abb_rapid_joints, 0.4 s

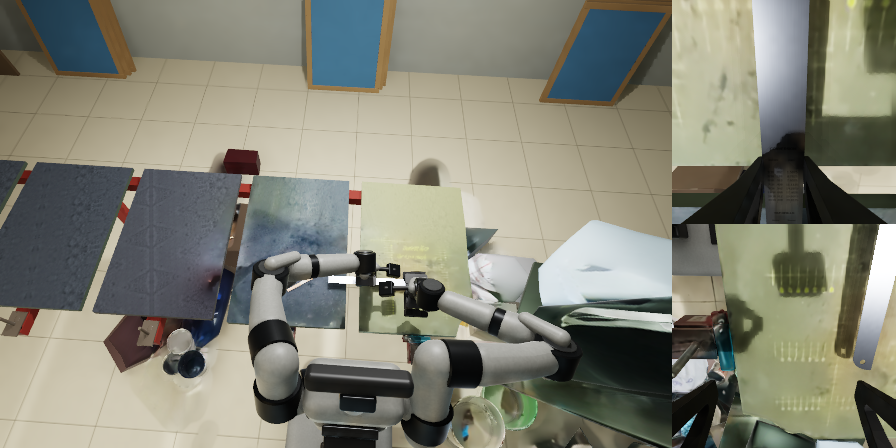R joints -54 74 -74 -142 -7 57 -57, 304 -183 136, 2 1 -100, 100 0 2, 89. L joints -60 11 -83 -86 25 59 -32, 401 -53 39, 3 -10 -99, -100 0 -3, 24. Camera -100 44 1296, 49 1 -87, 5 -100 1
T_ROB_R: MoveAbsJ [-54.0,73.6,-74.4,-142.4,-6.9,57.5,-56.5], vmax, fine, tool0;
T_ROB_R: g_MoveTo 88.9;
T_ROB_L: MoveAbsJ [-60.4,11.1,-82.8,-85.7,24.9,58.7,-32.3], vmax, fine, tool0;
T_ROB_L: g_MoveTo 24.5;

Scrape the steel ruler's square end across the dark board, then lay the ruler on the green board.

T_ROB_L: MoveAbsJ [-59.4,0.0,-80.9,-73.0,20.6,57.1,-36.4], vmax, fine, tool0;
T_ROB_L: g_MoveTo 18.4;
